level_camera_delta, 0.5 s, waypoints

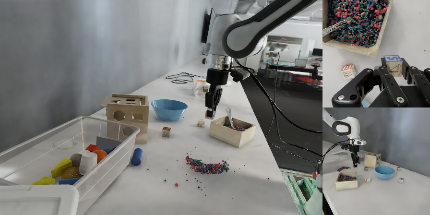R 214 256 799, 0 100 1, -49 1 -87, 30. Camera 363, 3 30 95, 100 -9 0

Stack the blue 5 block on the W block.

R500508595498477499470
